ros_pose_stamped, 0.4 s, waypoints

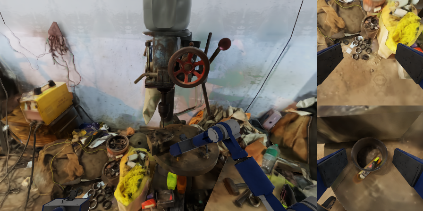R 669 -98 36, 57 27 -78, 42 -91 0, 76. L 561 389 -187, 73 1 -69, 1 -100 -1, 86. Base. Camera 110 0 583, 88 0 -47, 0 -100 0
right_pose: {position: {x: 0.6694, y: -0.0977, z: 0.0362}, orientation: {x: -0.920, y: -0.204, z: -0.328, w: 0.072}}
right_gripper: {position: 0.0762}
left_pose: {position: {x: 0.5607, y: 0.3895, z: -0.1868}, orientation: {x: -0.919, y: -0.003, z: -0.395, w: 0.006}}
left_gripper: {position: 0.0860}
base: {forward: 0.0000, left: 0.0000, turn_left: 0.000}

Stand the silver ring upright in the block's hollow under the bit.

right_pose: {position: {x: 0.6772, y: -0.0931, z: 0.0213}, orientation: {x: -0.921, y: -0.204, z: -0.325, w: 0.072}}
right_gripper: {position: 0.0353}
left_pose: {position: {x: 0.5608, y: 0.3897, z: -0.1866}, orientation: {x: -0.919, y: -0.003, z: -0.395, w: 0.006}}
base: {forward: 0.0000, left: -0.0001, turn_left: 0.000}
